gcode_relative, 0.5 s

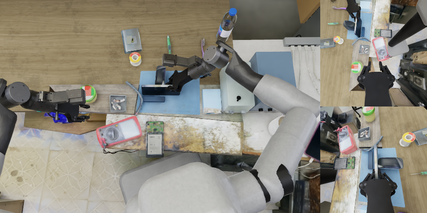R 437 -142 65, 10 64 -76, 91 -36 -19, 12. L 411 180 191, -18 -54 -82, -95 31 0, 32. Camera 94 22 1142, 25 -9 -96, -35 -93 0

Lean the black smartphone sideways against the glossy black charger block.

T1 G91 G1 X1.6 Y0.3 Z2.6 A1.4 B2.4 C0.0 S0.0
T2 G91 G1 X0.0 Y0.0 Z0.0 A0.0 B0.0 C0.0 S32.2
